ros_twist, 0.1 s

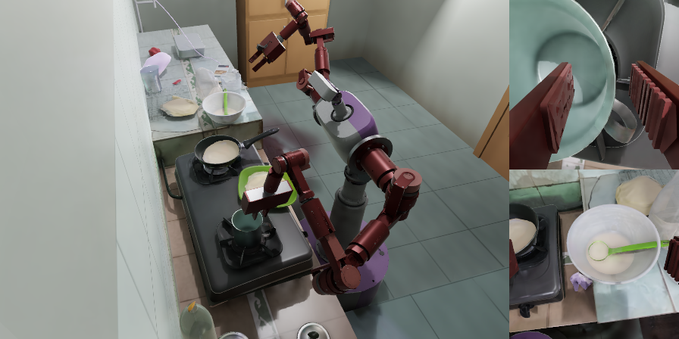R 276 -482 519, 74 -4 -67, -9 -100 -3, 92. L 443 229 285, 12 -24 -96, -98 -17 -8, 34. Camera 676 1029 1237, -19 -72 -66, -97 26 0

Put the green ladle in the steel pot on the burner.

right_twist: {linear: {x: 0.130, y: -0.086, z: -0.090}, angular: {x: 0.16, y: 0.52, z: -0.86}}
right_gripper: {position: 0.092}
left_twist: {linear: {x: 0.124, y: 0.043, z: 0.096}, angular: {x: -0.14, y: -0.26, z: 0.53}}
left_gripper: {position: 0.034}
